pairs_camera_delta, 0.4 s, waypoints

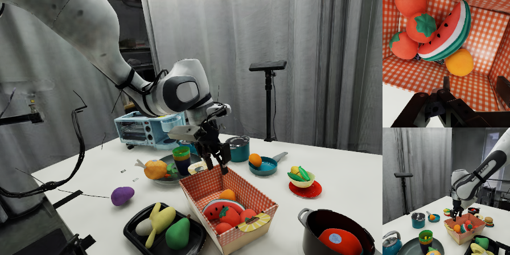R 84 135 606, 28 93 22, -57 -2 82, 63. Camera 464, -16 -94 -31

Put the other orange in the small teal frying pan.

position x=+32 y=+87 z=+19 rotation rx=+1.2 ry=-0.6 rz=-2.0 grip=+1
